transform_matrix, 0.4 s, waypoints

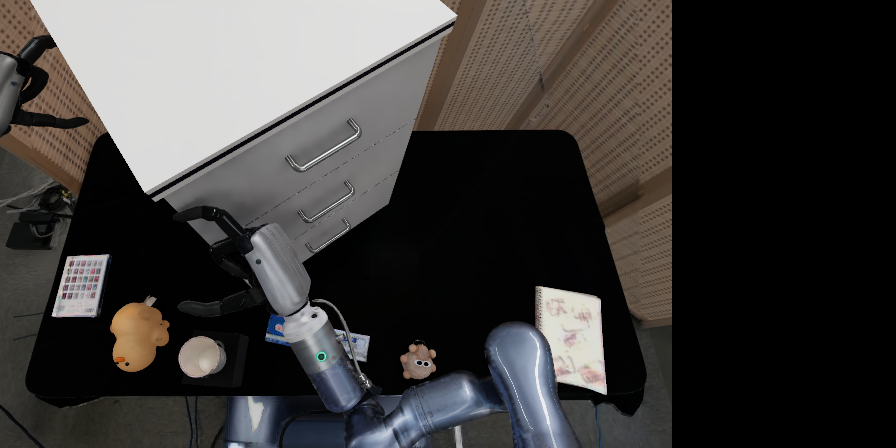R 332 133 482, -16 95 28, 87 0 49, 93, tips -12 80 135, -17 157 142, -21 85 84, -35 80 71, -51 87 61. L 610 352 460, 56 -52 -65, 71 -10 69, 90, tips -18 82 134, -12 158 137, 6 84 83, 22 84 71, 39 90 64. Camera 218 -34 886, 38 -1 -93, 0 -100 1
right matrix: -0.463 0.872 -0.159 0.332 -0.325 0.000 0.946 0.133 0.825 0.489 0.284 0.482; gripper: 0.093; thumb: -0.012 0.080 0.135; index: -0.017 0.157 0.142; middle: -0.021 0.085 0.084; ring: -0.035 0.080 0.071; little: -0.051 0.087 0.061
left matrix: 0.425 0.713 0.558 0.610 0.849 -0.099 -0.519 0.352 -0.315 0.694 -0.647 0.460; gripper: 0.090; thumb: -0.018 0.082 0.134; index: -0.012 0.158 0.137; middle: 0.006 0.084 0.083; ring: 0.022 0.084 0.071; little: 0.039 0.090 0.064

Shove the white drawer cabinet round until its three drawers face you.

right matrix: -0.473 0.869 -0.146 0.338 -0.271 0.014 0.963 0.154 0.838 0.495 0.229 0.474; gripper: 0.095; index: -0.017 0.158 0.142
left matrix: 0.417 0.725 0.549 0.621 0.851 -0.097 -0.517 0.345 -0.321 0.682 -0.657 0.461; gripper: 0.095; thumb: -0.018 0.083 0.133; index: -0.012 0.157 0.137
